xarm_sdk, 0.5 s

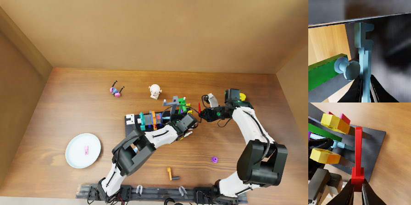R 373 -202 123, 26 54 -80, 43 -81 -41, 11. L 384 -69 48, 71 0 -71, -71 2 -71, 11. Camera 12 40 895, 49 1 -87, 3 -100 0
right.set_servo_cartesian([372.7, -202.4, 123.0, -153.2, -26.0, 15.4])
right.set_gripper_position(102)
left.set_servo_cartesian([384.4, -68.7, 48.0, -135.2, 0.7, -90.7])
left.set_gripper_position(102)

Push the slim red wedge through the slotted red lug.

right.set_servo_cartesian([369.3, -200.1, 119.6, -152.2, -25.4, 15.1])
right.set_gripper_position(0)
left.set_servo_cartesian([383.9, -68.5, 66.9, -134.5, -1.3, -90.4])
left.set_gripper_position(0)
